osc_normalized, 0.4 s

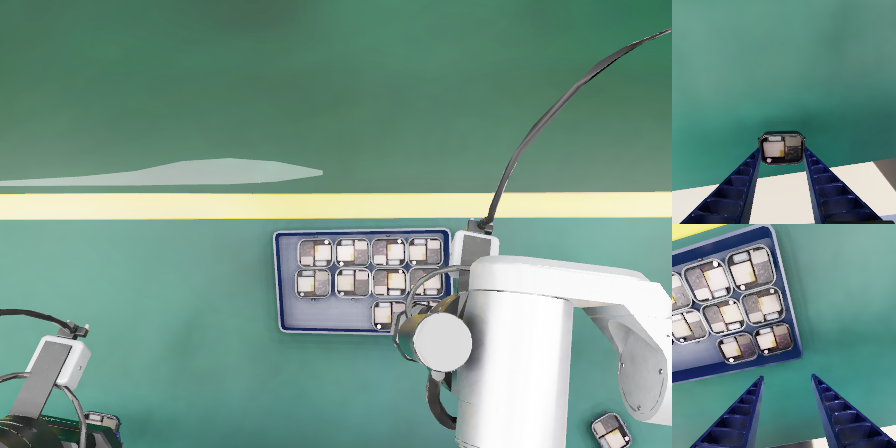R 241 -107 60, 0 -1 -100, -20 -98 1, 50. L 139 280 65, 0 0 -100, -17 -99 0, 44. Camera 300 5 709, 11 1 -99, 0 -100 -1

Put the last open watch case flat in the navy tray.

[-0.143, -0.265, -0.011, 0.004, 0.009, -0.237, 0.05, 0.122, -0.269, -0.008, -0.006, 0.000, 0.043, 0.39]
